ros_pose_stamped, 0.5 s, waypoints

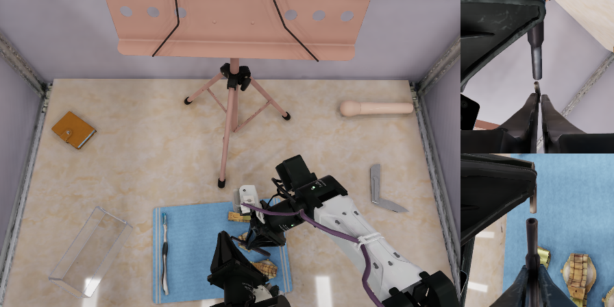R 267 -43 130, -30 82 -49, 92 11 -37, 11. L 267 6 176, 89 1 -46, -32 73 -61, 3. Camera 148 -6 929, 38 0 -92, 0 -100 -1
right_pose: {position: {x: 0.2666, y: -0.0425, z: 0.1297}, orientation: {x: -0.638, y: -0.582, z: -0.193, w: 0.465}}
right_gripper: {position: 0.0109}
left_pose: {position: {x: 0.2666, y: 0.0062, z: 0.1762}, orientation: {x: -0.319, y: 0.792, z: -0.189, w: 0.485}}
left_gripper: {position: 0.0029}

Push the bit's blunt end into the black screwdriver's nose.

right_pose: {position: {x: 0.2667, y: -0.0428, z: 0.1280}, orientation: {x: -0.640, y: -0.582, z: -0.191, w: 0.465}}
right_gripper: {position: 0.0000}
left_pose: {position: {x: 0.2651, y: 0.0057, z: 0.1662}, orientation: {x: -0.287, y: 0.808, z: -0.155, w: 0.491}}
left_gripper: {position: 0.0000}
